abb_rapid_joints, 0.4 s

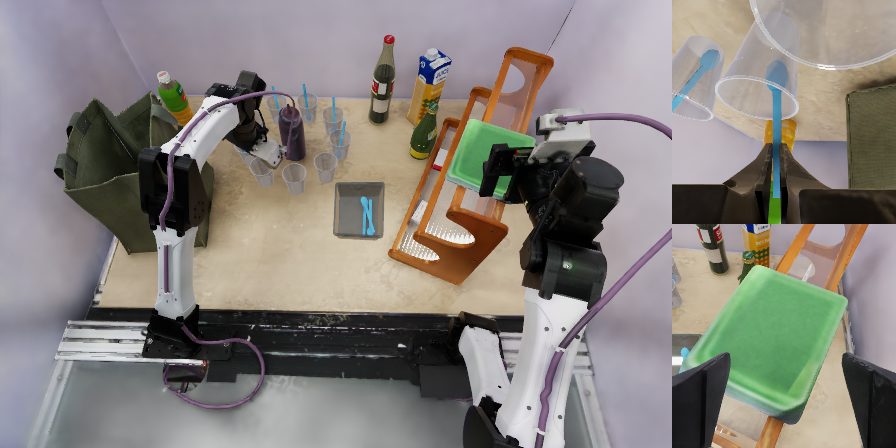R joints -15 43 68 -38 -13 -8, 254 -336 369, 97 -3 -24, 0 -100 9, 90. L joints -14 130 118 -63 -14 104, 514 254 112, 30 18 -94, -86 47 -18, 5. Camera -144 -34 890, 46 1 -89, 2 -100 0
T_ROB_R: MoveAbsJ [-14.6,43.0,68.1,-38.2,-12.6,-8.2], vmax, fine, tool0;
T_ROB_R: g_MoveTo 90.4;
T_ROB_L: MoveAbsJ [-13.7,129.8,118.2,-63.2,-14.4,104.4], vmax, fine, tool0;
T_ROB_L: g_MoveTo 5.1;

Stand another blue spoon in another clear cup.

T_ROB_L: MoveAbsJ [-13.9,127.2,113.7,-59.0,-14.2,104.7], vmax, fine, tool0;
T_ROB_L: g_MoveTo 0.0;
